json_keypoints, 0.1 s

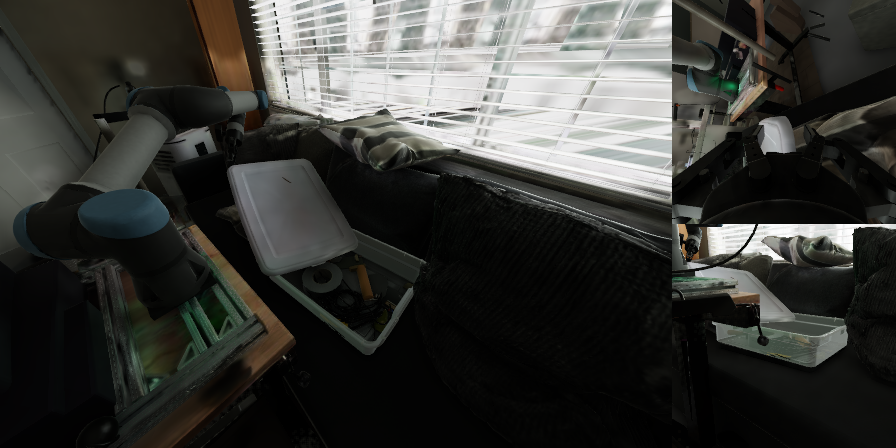R 386 524 507, -58 -59 -56, 9 64 -77, 60. Camera 40 -546 905, 53 59 -61, 72 -70 -6
{"arm": {"points": [456.1, 595.0, 574.1, 382.9, 498.6, 537.5, 390.0, 549.4, 476.3]}}

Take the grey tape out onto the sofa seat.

{"arm": {"points": [461.6, 566.1, 656.4, 389.4, 485.0, 591.4, 402.7, 549.6, 545.6]}}
